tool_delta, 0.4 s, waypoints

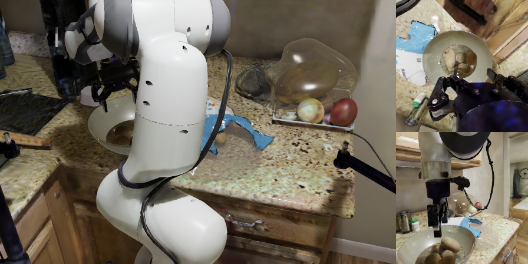R -232 691 1080, 2 100 3, -90 3 -44, 88. Camera 866, 0 59 81, 100 0 0

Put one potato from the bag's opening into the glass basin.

R510504497497503498500
